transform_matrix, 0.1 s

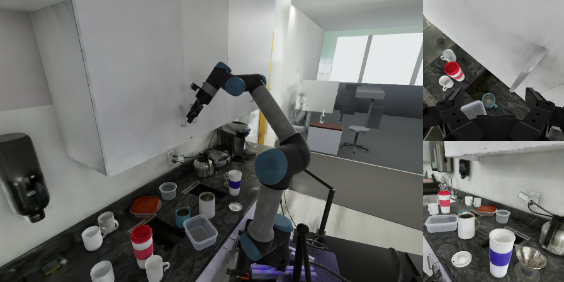R 470 85 607, 43 39 -81, 67 -75 -1, 85. Camera -174 846 866, 52 -78 -35, -83 -56 0
matrix: 0.605 0.667 0.435 0.470 0.537 -0.745 0.395 0.085 0.587 -0.005 -0.809 0.607; gripper: 0.085

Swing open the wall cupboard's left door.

matrix: 0.602 0.668 0.437 0.479 0.540 -0.744 0.394 0.101 0.588 -0.001 -0.809 0.608
